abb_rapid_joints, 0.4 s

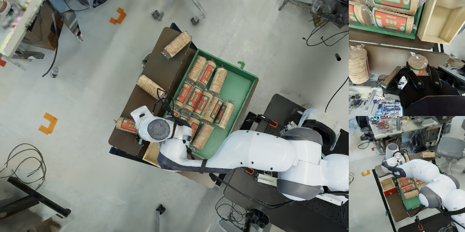R joints 14 60 5 -57 -6 137 3, 825 252 154, 30 9 -95, -28 96 1, 53. Camera 655 237 1225, 6 -11 -99, -85 -52 0
MoveAbsJ [14.2,60.0,4.5,-57.4,-6.1,136.6,3.4], vmax, fine, tool0;
g_MoveTo 53.4;

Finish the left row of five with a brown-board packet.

MoveAbsJ [6.5,38.5,10.5,-89.7,-5.1,144.5,-13.7], vmax, fine, tool0;
g_MoveTo 13.6;
